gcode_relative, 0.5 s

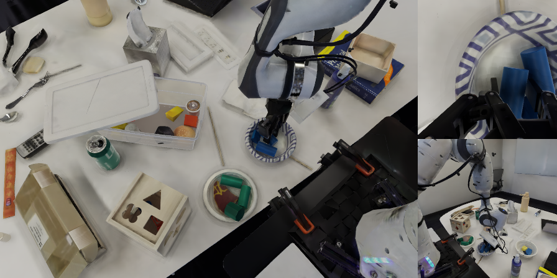R 375 -68 30, -23 21 -95, -10 97 24, 38. Camera 171 345 830, 35 -29 -89, -64 -77 0

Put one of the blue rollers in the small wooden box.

G91 G1 X0.1 Y0.1 Z0.7 A0.1 B-0.1 C-0.3 S37.0
